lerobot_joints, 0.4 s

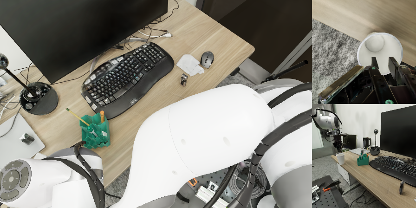R joints 15 41 34 -95 -28 126 -151, 489 470 148, 0 0 -100, 51 -86 0, 25. Camera 309 311 857, 34 -30 -89, -64 -77 1
{"j1.pos": 14.9, "j2.pos": 40.7, "j3.pos": 34.5, "j4.pos": -95.0, "j5.pos": -27.8, "j6.pos": 126.0, "j7.pos": -151.3, "grip.pos": 28}

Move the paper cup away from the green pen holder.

{"j1.pos": 14.8, "j2.pos": 41.4, "j3.pos": 34.7, "j4.pos": -94.4, "j5.pos": -28.1, "j6.pos": 125.8, "j7.pos": -151.2, "grip.pos": 28}
